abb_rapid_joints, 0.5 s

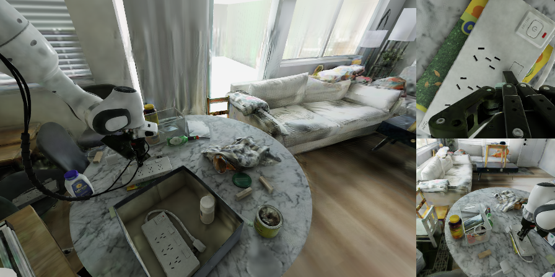R joints 0 16 4 -134 7 150 -4, 504 47 61, -4 7 -100, -3 100 7, 0. Camera 231 -508 597, 67 46 -58, 58 -82 1
MoveAbsJ [0.4,16.5,3.7,-134.2,6.5,150.0,-4.3], vmax, fine, tool0;
g_MoveTo 0.1;

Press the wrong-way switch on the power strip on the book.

MoveAbsJ [0.7,18.2,3.8,-134.4,6.9,152.1,-3.6], vmax, fine, tool0;
g_MoveTo 0.0;
